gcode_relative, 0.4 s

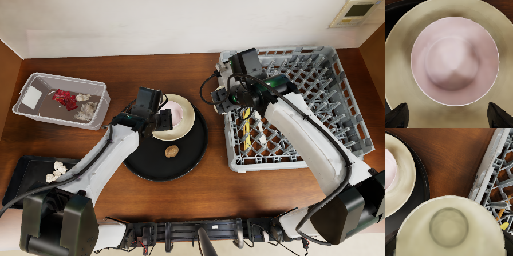R 402 -90 216, 46 21 -86, 41 -91 0, 75. L 373 132 122, 47 -12 -87, -2 -99 12, 66. Camera 69 27 794, 37 -1 -93, -4 -100 0

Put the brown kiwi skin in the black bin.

T1 G91 G1 X0.0 Y0.0 Z0.0 A0.0 B0.0 C0.0 S61.4
T2 G91 G1 X-44.4 Y-16.0 Z-0.1 A2.7 B4.2 C6.1 S73.2
